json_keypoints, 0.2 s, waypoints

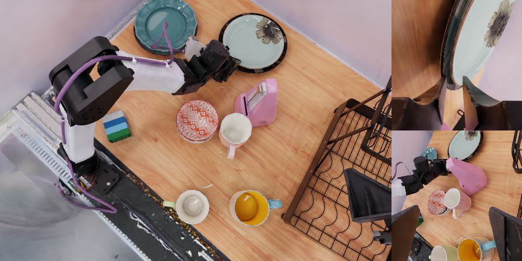R 323 -187 358, 73 62 -30, 38 -72 -58, 86. L 515 173 45, 79 6 -61, 61 4 80, 20. Camera 132 2 763, 19 17 -97, 65 -76 0
{"right": {"points": [235.9, -261.9, 393.7, 302.9, -149.2, 388.5, 343.1, -225.7, 327.5]}, "left": {"points": [420.0, 165.0, 118.0, 527.4, 173.5, 61.3, 502.9, 171.9, 29.1]}}

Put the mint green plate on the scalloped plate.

{"right": {"points": [235.8, -261.7, 393.9, 302.7, -149.0, 388.7, 343.1, -225.5, 327.7]}, "left": {"points": [433.4, 167.0, 110.3, 540.3, 174.8, 52.7, 515.9, 173.0, 21.0]}}
